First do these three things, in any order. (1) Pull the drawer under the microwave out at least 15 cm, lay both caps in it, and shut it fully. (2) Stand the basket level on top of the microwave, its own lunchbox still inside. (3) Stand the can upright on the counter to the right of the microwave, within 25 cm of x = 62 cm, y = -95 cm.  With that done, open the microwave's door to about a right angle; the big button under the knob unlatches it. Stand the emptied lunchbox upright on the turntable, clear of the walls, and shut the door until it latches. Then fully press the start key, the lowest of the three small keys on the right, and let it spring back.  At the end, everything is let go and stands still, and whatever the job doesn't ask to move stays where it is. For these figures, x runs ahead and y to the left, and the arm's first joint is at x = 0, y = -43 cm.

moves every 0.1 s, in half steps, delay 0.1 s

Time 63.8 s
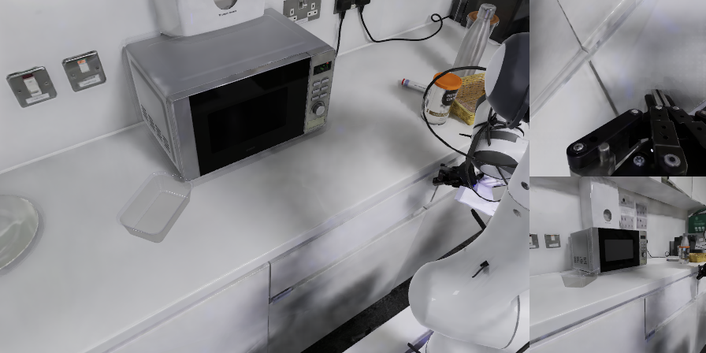C546 R623709446468578553410457510000e600570354

R475350396488522507500
R453322411484528509500
R443312417481532506500
R443314424478536505500
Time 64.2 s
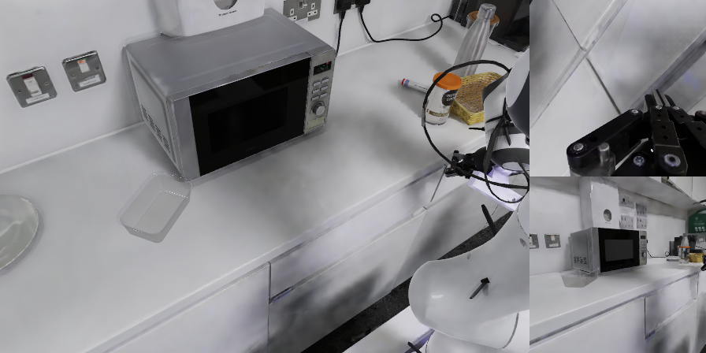C546 R623688438470580551414454521000e595562332

R451322427478538505500
R498358464474544504514
R544394497470548506514
R591456539468544506525
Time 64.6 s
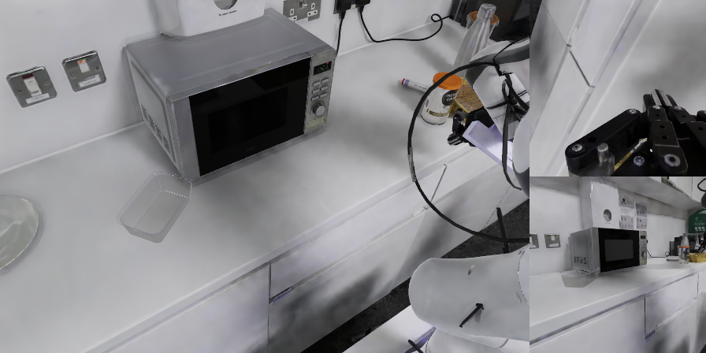C546 R617660436477584549421455541007e585560309

R621504574469538508516
R637538600470534510527
R643558615470532510520
R646560622469530508524
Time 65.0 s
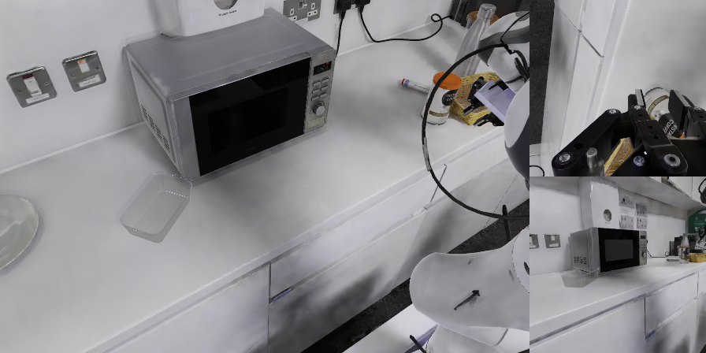C546 R628652445483587546431457558031e586560316

R645556623469530508515
R646548622471530508527
R649544619471530508519
R650540614473530507523
